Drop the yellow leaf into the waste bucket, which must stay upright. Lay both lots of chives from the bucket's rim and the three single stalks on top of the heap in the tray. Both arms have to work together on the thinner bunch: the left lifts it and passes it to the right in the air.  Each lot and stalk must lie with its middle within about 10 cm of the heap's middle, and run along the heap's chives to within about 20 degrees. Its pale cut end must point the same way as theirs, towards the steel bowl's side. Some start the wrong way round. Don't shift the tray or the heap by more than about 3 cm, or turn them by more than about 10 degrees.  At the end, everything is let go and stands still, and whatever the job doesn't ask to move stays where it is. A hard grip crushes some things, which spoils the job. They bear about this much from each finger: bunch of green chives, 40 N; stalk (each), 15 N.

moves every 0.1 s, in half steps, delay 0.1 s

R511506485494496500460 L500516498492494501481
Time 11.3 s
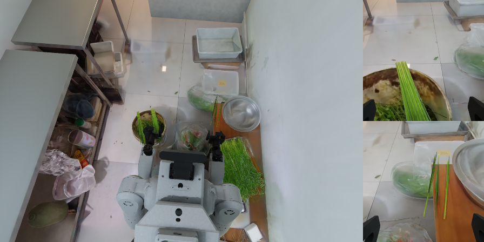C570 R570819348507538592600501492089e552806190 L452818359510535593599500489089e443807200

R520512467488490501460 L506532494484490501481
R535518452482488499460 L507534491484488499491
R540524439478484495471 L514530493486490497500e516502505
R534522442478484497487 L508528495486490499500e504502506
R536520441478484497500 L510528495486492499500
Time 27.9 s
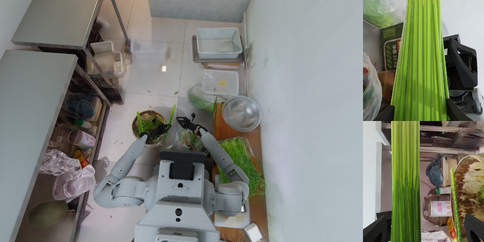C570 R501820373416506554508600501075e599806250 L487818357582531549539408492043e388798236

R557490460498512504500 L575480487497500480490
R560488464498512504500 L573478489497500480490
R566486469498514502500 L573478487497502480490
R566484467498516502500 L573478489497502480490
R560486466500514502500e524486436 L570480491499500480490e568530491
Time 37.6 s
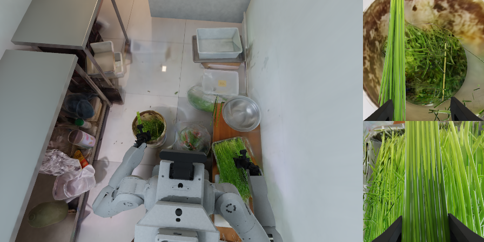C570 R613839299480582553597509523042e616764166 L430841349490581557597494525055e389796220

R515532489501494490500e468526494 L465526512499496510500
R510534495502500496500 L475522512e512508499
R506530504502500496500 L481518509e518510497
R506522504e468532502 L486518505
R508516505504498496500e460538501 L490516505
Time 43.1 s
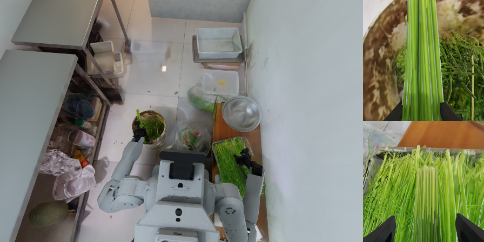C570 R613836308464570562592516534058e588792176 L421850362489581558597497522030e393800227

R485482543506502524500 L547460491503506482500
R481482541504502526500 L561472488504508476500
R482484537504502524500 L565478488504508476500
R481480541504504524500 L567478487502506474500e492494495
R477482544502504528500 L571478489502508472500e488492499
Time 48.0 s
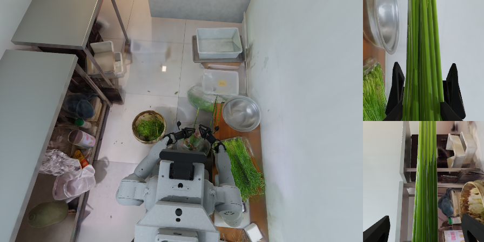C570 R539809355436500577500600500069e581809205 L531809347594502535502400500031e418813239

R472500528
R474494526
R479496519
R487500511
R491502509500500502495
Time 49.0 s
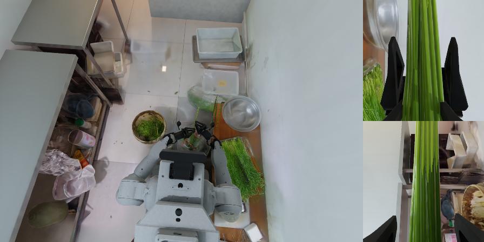C570 R531809362436501577500600499052e577812212 L531809347594502535502400500031e418813239

R492500507500500500490
R496500502500500500490
R498502500500500500490
R498502498500500500490
R498502498500500500490
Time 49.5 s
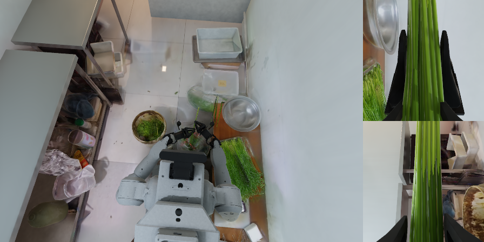C570 R531809363436501577501600499031e577812213 L531809347594501535501400500031e418813239

R498500500500500500490
R498500500500500500490
R498500498500500500490
R498500498500500500495
R498502500500500500495
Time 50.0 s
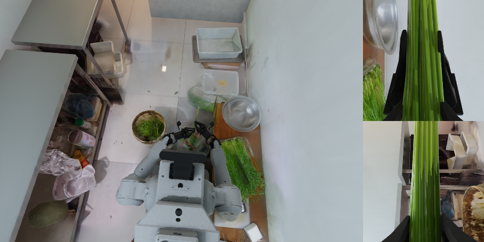C570 R531809363436501577501600499029e577812213 L531809347594501535501400500031e418813239

R500500500500500500495 L498502500500502500530
R498500500500500500505 L498500498500502500530
L498500500500500500519
L496502498
R521504485498500494500 L475498490503500508500
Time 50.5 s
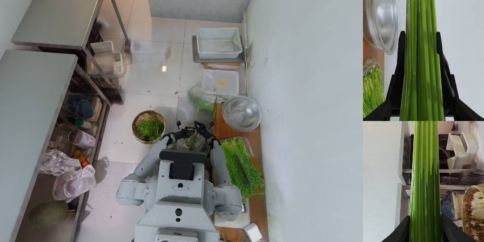C570 R530809363436501577501600499029e578812212 L531809348594501535501400500059e416812239

R538506471497500488500 L455492483505500514500e445482488
R553508458497500482500 L439486480505498518500e431474485
R563518452495500478500 L436496472503498520500
R555516452495498478500 L444494474503500518500
R553512452495498480500 L448492471503500518500
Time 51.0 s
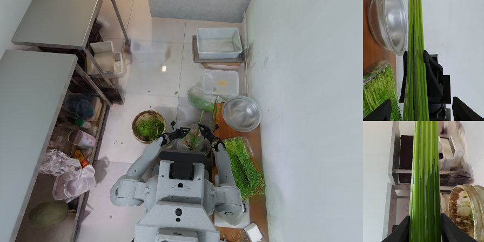C570 R541810355437512577514599496029e585808205 L518805344592512537515401495059e405807236

R555510452495498478500 L444490474503498518500
R555512454495500478500 L446490474503498518500
R553514452497498478500 L446494474503500518500
R555514450497498478500e559454456 L444492474503500518500
R553514454495498480500e559452460 L446492474503500518500
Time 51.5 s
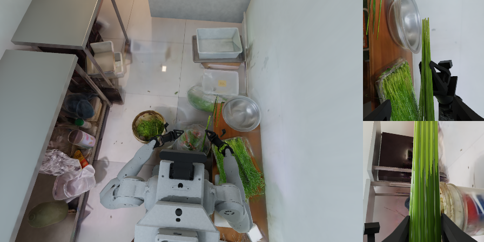C570 R555813344440525576531595493029e596800195 L504801340589524539530405492059e393801232

R553514454495496478500 L471498480501500510500
R553516452496494474500 L491504489e497496488
R551516452496494476500 L502504496e509504491
R549520449494492474500 L504502498
R549522447494490472500 L502502498
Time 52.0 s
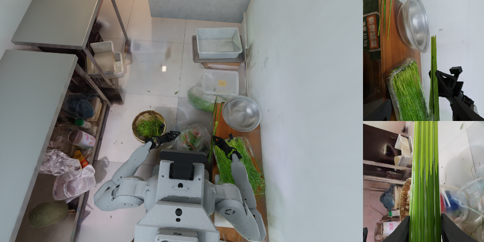C570 R568817334445540573550586491029e608788186 L500800338587528540534406491059e388797229

R543518455494492476500e552442474
R543522455494490474500e551440477
R545524451496486470500
R535518462496490476500
R531522458494488476500
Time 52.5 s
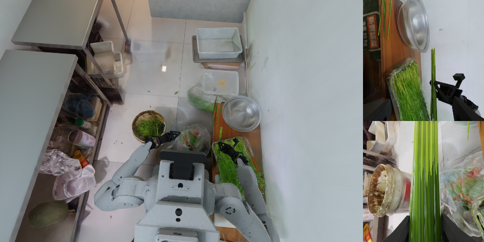C570 R580822323451555568570571493029e618775180 L500800337587528540534406491059e388797229

R537524451496484470500
R530514470497490478500e513472485
R528522466495490478500e507476485
R527522462498486474500
R537528455498482466500
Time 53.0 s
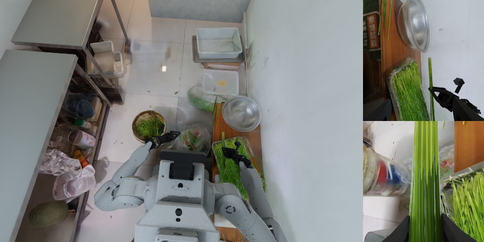C570 R587827314457566561584554501029e623767176 L500800337587528540534406491059e388797229

R537536447496480466500e511464479
R535532454498480466500e499476478
R535530456498484466500
R533528456500484468500
R535530454500484468500e425530451
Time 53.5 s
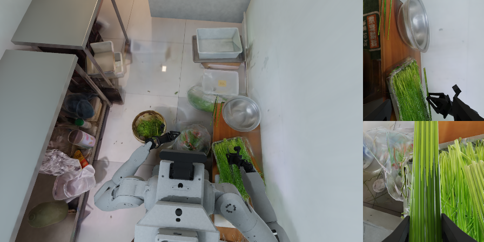C570 R597835303470579553596524517029e621762170 L500800337587528540534406491059e388797229

R533536454502488470500e412536450
R531536462504490472500
R522526474503494482500
R513528485501496490500e463520488
R508530493e468524496
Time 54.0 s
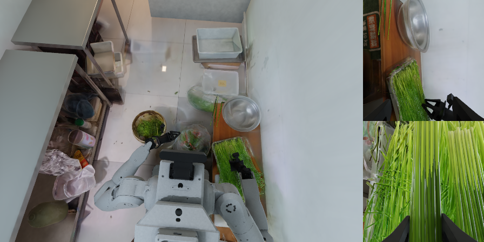C570 R603843294482584552596503527029e607767162 L500800337587528540534406491059e388797229

R508528497502500496500
R502524500
R504516500e474522500
R506512502e466526500
R502514502502502498500
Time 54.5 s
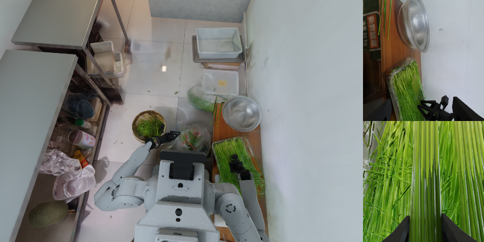C570 R604849292483584552596501528029e602771161 L500800337587528540534406491059e388797229

R504514502
R506514500e474520502
R506512500e468524502
R506508502
R504506500
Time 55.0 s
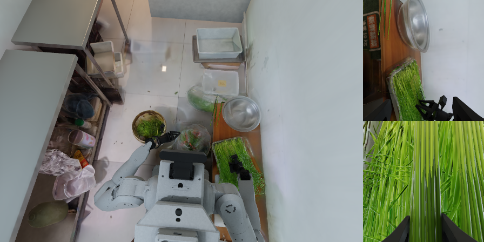C570 R604851293484583553596501528029e596774161 L500800337587528540534406491059e388797229

R504506498
R506506498
R504506500
R504504500
R504504498
R504504498
R504504498
R504504498
R504504498
R504504498
R504502498
R504504498
R504502498498500498518
R504500498500500498518
R504500498500500498512
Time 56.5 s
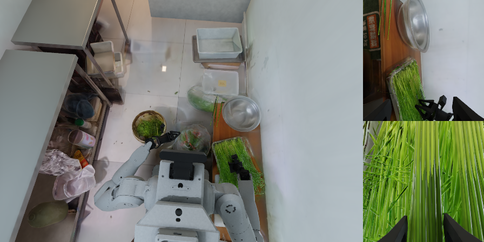C570 R604851293484583553596501528044e596775162 L500800337587528540534406491059e388797229

R504500498e468518500
R502478502496484498500e500506506
R496460502492474499500
R493448517492464497500
R494446526494458494500
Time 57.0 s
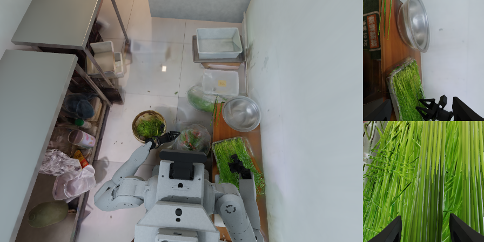C570 R604847293479586546591500541046e600775165 L500800337587528540534406491059e388797229

R486460535494456494500e580492551
R485466543494456494500e570504563
R484470561498460494475
R476480560496460494475
R482482559495458492488
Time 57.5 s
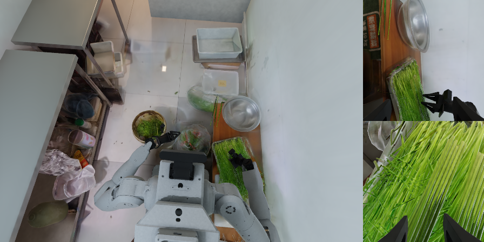C570 R601843301470590530572501569019e620772179 L500800337587528540534406491059e388797229

R482480565497456492500e577496601
R483480567497456492500e571494607
R483480569497456490500
R484480563497458490500
R493478551501470492500e543484577
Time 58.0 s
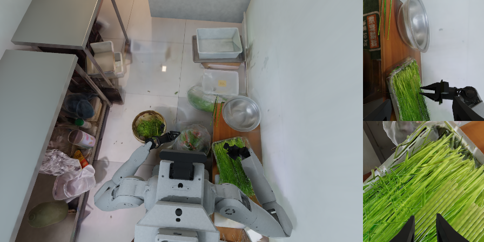C570 R596842313468593515546501589021e635770199 L500800337587528540534406491059e388797229

R491478547502474494500e531490568
R490482535500480496500
R484486531500478498500
R490486531502480498500
R490484537502478496500
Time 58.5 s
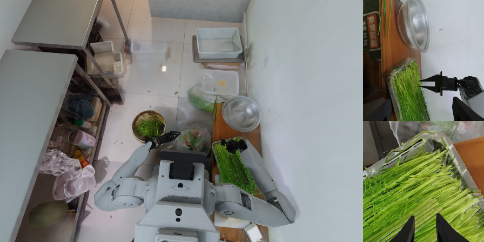C570 R595841321470595509529500596021e642768214 L500800337587528540534406491059e388797229

R490484531500480496500
R486484535500478496500
R488484533502480496500
R487484539502478494500
R486484531502480496500
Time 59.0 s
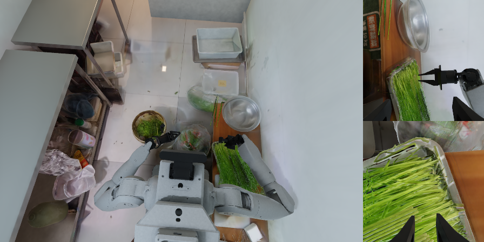C570 R593841327474596503512500599021e643769225 L500800337587528540534406491059e388797229

R484486537502476496500
R486486531502480496500
R485486539504476496500
R482490529502480498500
R476494536502476496500
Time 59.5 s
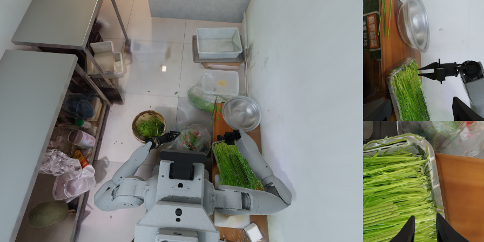C570 R591841333479598499494500600021e642772235 L500800337587528540534406491059e388797229

R475492546501466492500
R470492558503462490500
R468488564507462489500
R468492562507460491500
R468496556505462492500e482506565
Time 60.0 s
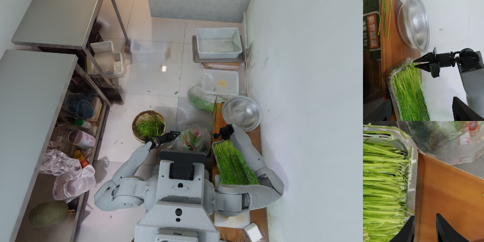C570 R587843344491599496463500593021e637777248 L500800337587528540534406491059e388797229

R468498554507464489500e484502563
R472496558509460489500
R470496560511462489500
R466502554509464491500
R463508549509462491500
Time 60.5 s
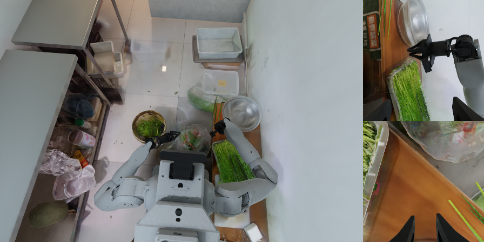C570 R582846357502600501435500576021e632780261 L500800337587528540534406491059e388797229

R463510547509462491500e481504543
R465508548511464491500e483500541
R469504552513464491500
R469506552514464493500
R467508550514464495500
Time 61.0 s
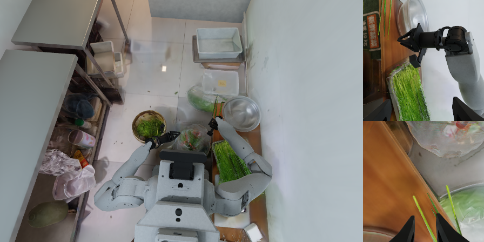C570 R575851369508599514414500551021e627781270 L500800337587528540534406491059e388797229

R467524546514464495500
R473530544512468495500
R484520531506478496500
R493518520502490500500
R499520516
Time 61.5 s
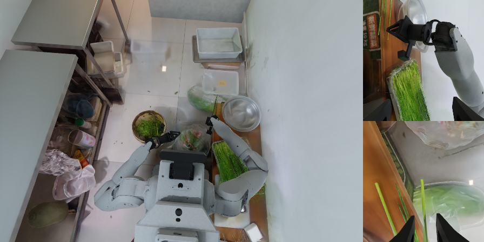C570 R571859378507597523405500531021e623783274 L500800337587528540534406491059e388797229

R503520510
R496518504500498498500
R492514505
R492510505
R494506506
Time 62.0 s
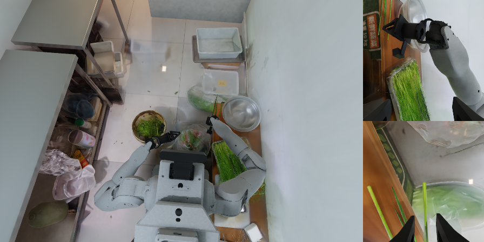C570 R573864380508597524405500531021e621784276 L500800337587528540534406491059e388797229

R496506506502496500500
R494508504
R494506502
R492500501
R492494501
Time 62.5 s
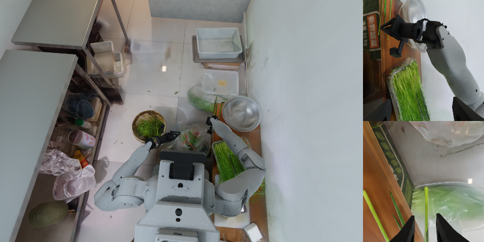C570 R574867381508597525405500530021e620784276 L500800337587528540534406491059e388797229

R492492501
R492494501
R492494501
R492492501
R494494500
R494496500
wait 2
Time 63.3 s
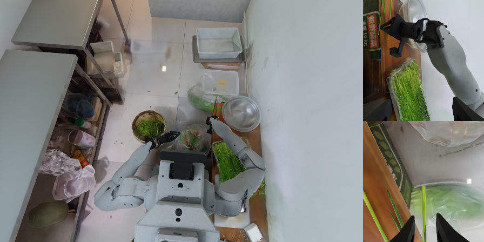C570 R573866381508597525404500529021e620785276 L500800337587528540534406491059e388797229

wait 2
R502510496
R503518492
R503522490
R503520492
R504518494
R501520492
R501516492
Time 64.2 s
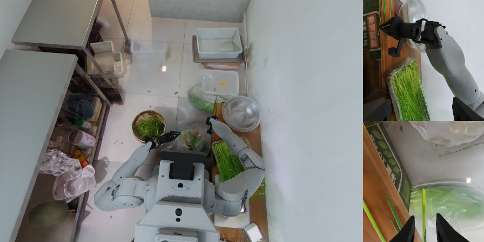C570 R573869382508596526404500529021e619785276 L500800337587528540534406491059e388797229

R499518492
R500518496
R500516496498500500486
R500510494498500500486
R502506496500500500495
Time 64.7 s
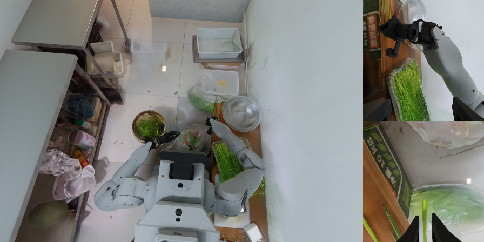C570 R573871381508596525404500529005e619785276 L500800337587528540534406491059e388797229

R502506496
R502506496
R502506494
R502504496
R502504496
R500504496
hold
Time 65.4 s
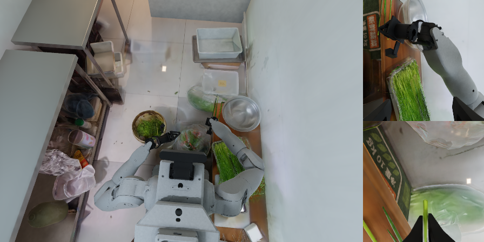C570 R573871381508596525404500529005e619786276 L500800337587528540534406491059e388797229

hold
hold
hold
hold
R500480500
R496462496
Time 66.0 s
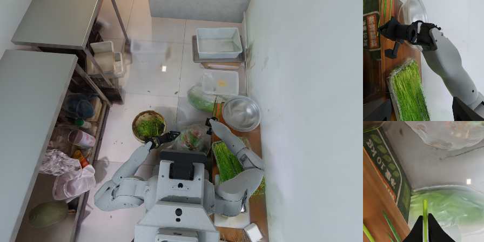C570 R573871380508597525404500529005e619785276 L500800337587528540534406491059e388797229

R490440495
R498428496
R504408494
R499396490
R503400490502508504500
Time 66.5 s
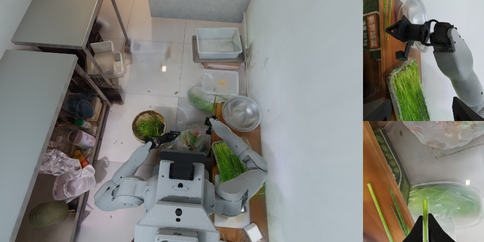C570 R569854376507597524404500528005e624782274 L500800337587528540534406491059e388797229

R511412487504518506500
R519442489507528508500
R523468488507534510500
R521492481505536512500
R520502477503536512500
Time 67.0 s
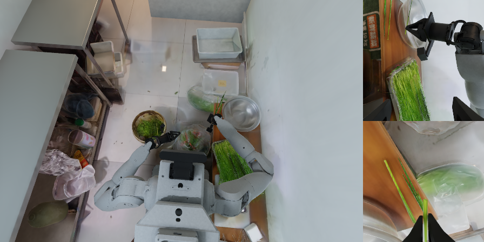C570 R572839375505596528415490551005e629779270 L500800337587528540534406491059e388797229

R521500481505538510500
R523496488507538510500
R519496489509536509500
R519500485509536509500
R519500483509536507500
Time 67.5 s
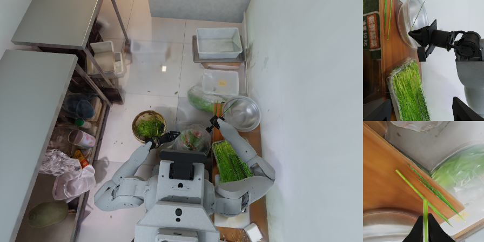C570 R577839371507594532438478575005e631781262 L500800337587528540534406491059e388797229

R519500485511536507500
R519498487511536507500e496516464
R521498485510538505500e494518466
R519500483510538505500
R515500481510536505500
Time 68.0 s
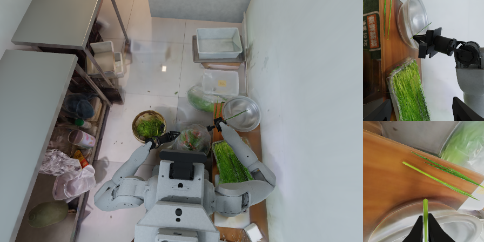C570 R584838369514591538468467589005e631783254 L500800337587528540534406491059e388797229

R515502479510536503500
R517500481512536501500
R515498481510536501500
R514498477510538501500
R514498477510538501500
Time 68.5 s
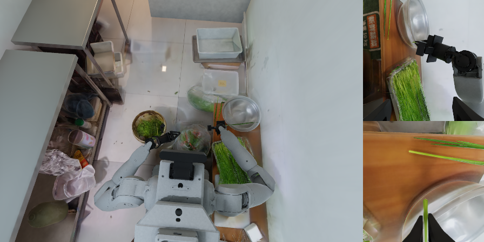C570 R589838363527588540500458591005e628787248 L500800337587528540534406491059e388797229

R516498473510536501500e464538464
R518500469508538499500e455544459
R511506461508540501500
R503512454504538504500
R515504459504538500500e396576441
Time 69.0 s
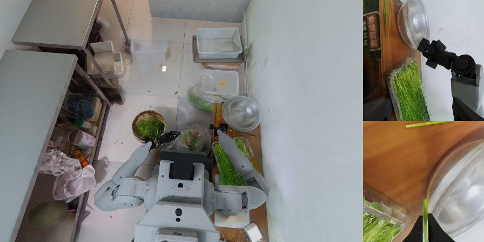C570 R595838355541585535529452583005e619795240 L500800337587528540534406491059e388797229

R515502457506540500500e363588435
R508512437502544502500e347586432
R513516421500550504500e335578429
R520516408500556504500e327570430
R527510402500562502500e319560434
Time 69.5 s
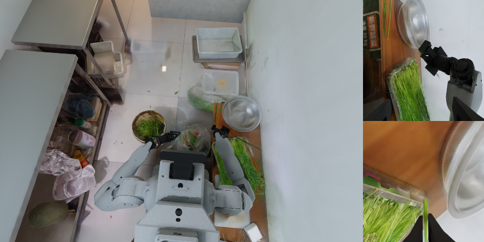C570 R599837348550582527548448571005e598807230 L500800337587528540534406491059e388797229

R529510392498564504500e304554441
R528514386498566504500e278546449
R532514378496570504500e255538462
R533516371496574504500e246526475
R535518367496574504500e249516487
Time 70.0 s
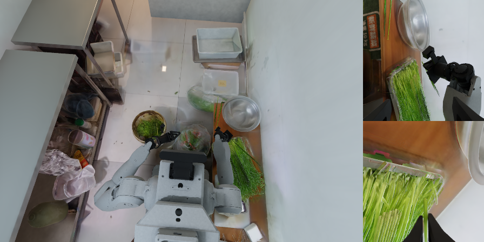C570 R604837336555582514565447555005e573814224 L500800337587528540534406491059e388797229

R530520376494568504500e263506496
R524532384494558506500e285498498
R517542397494548506500e308492501
R512546409494538504500e328486504
R505546425494530504500e370486501
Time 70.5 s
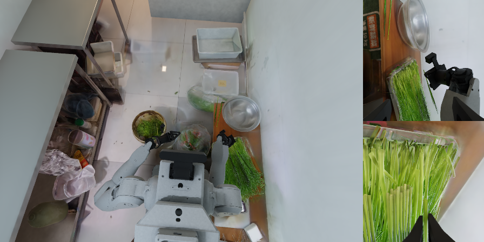C570 R608839324556583500577448537005e549816223 L500800337587528540534406491059e388797229

R500542442496520504500e410488498
R496534464496512504500e452492495
R495524480498506504500
R503514490
R505510492500502500500
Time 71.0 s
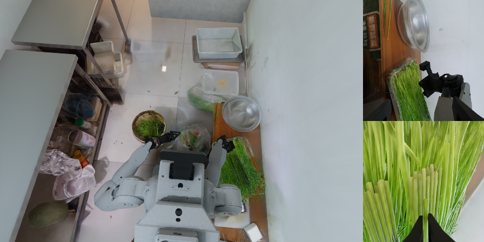C570 R607846316553584493582451530005e535814222 L500800337587528540534406491059e388797229

R506508494
R506504496
R504500498
R504500498
R504500498
hold
